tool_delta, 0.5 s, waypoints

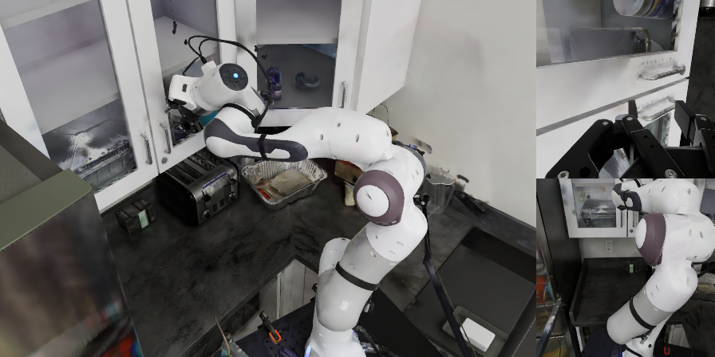R -265 812 1177, -55 67 50, 49 75 -45, 45. Camera 1519, 0 66 75, 100 0 0

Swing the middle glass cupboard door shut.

done
